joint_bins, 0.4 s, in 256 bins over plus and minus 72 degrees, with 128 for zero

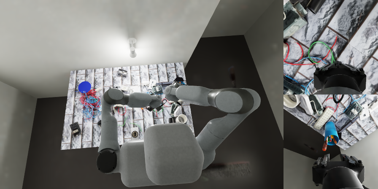R joints 85 71 -130 123 23 -33 -44, 478 -271 318, 47 -41 -78, 71 70 6, 39. L joints 160 88 -84 -81 -10 23 51, 374 -62 10, -1 0 -100, -57 82 0, 0. Camera 53 41 1354, 33 -1 -94, -7 -100 -1

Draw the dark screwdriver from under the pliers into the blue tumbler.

128 128 128 128 128 128 128 113 128 128 128 128 128 128 128 0
